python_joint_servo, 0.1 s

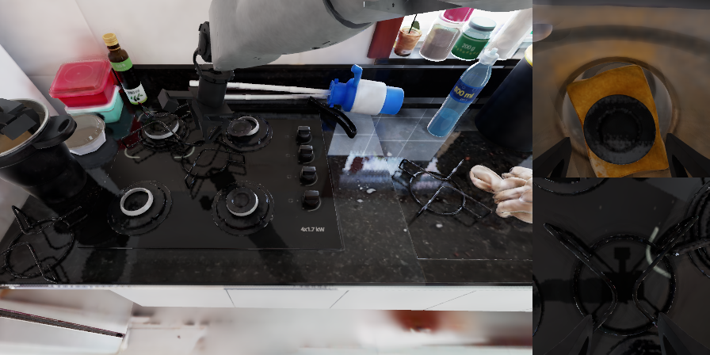R joints 59 -196 -28 65 -93 2 56, 618 209 94, -16 30 -94, 88 47 0, 51. L joints 90 81 -92 -87 5 -16 90, 529 568 127, -5 -8 -100, -93 37 1, 73. Torso joints -333. Base. Head 0 54. Camera 160 59 543, 59 0 -81, 0 -100 0
right.servo_j([1.035, -3.422, -0.485, 1.133, -1.619, 0.035, 0.971])
right.gripper.move(0.051)
left.servo_j([1.570, 1.420, -1.610, -1.518, 0.084, -0.281, 1.564])
left.gripper.move(0.073)
torso.move(-0.333)
base.move(0.000, 0.000, 0.000)
head.move(0.000, 0.947)

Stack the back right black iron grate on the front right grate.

right.servo_j([1.036, -3.442, -0.479, 1.125, -1.640, 0.048, 0.981])
right.gripper.move(0.052)
left.servo_j([1.587, 1.421, -1.594, -1.518, 0.084, -0.281, 1.584])
left.gripper.move(0.081)
torso.move(-0.344)
base.move(0.000, 0.000, -0.001)
